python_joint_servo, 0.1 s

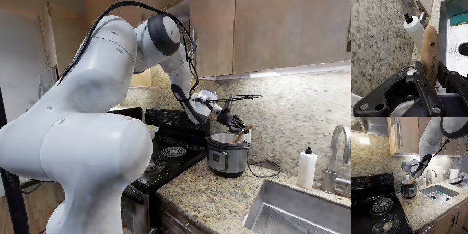R joints 31 34 -27 -98 -63 134 -32, 748 -52 288, 43 -75 -50, -87 -19 -46, 22. Camera -52 -274 496, 72 67 -17, 67 -74 -3
arm.servo_j([0.537, 0.599, -0.468, -1.716, -1.101, 2.332, -0.554])
arm.gripper.move(0.022)

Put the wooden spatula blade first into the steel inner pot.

arm.servo_j([0.524, 0.629, -0.452, -1.700, -1.083, 2.341, -0.587])
arm.gripper.move(0.000)
